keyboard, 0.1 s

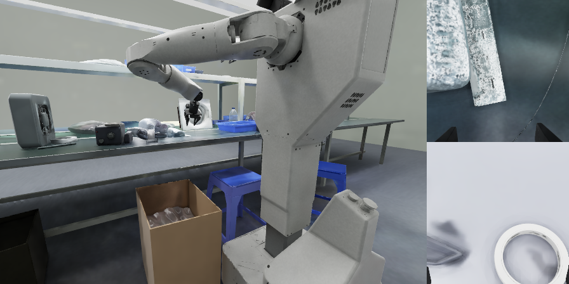R 111 -390 1701, -48 54 69, 82 0 57, 89. L -151 119 1189, -23 90 37, 89 4 45, 50. Camera 206, 0 20 98, 100 0 0

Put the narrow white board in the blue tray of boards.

L> a7 f11 w5 q2
